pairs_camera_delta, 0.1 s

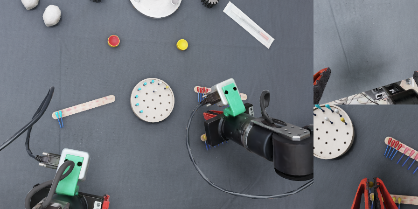R 113 26 681, -43 -23 87, 87 -35 34, 4. L -142 160 567, -2 -2 100, 98 20 2, 99. Camera 719, 24 -10 -97

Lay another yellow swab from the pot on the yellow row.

R: position x=+50 y=+12 z=+12 rotation rx=-17.9 ry=+5.7 rz=-6.4 grip=-4
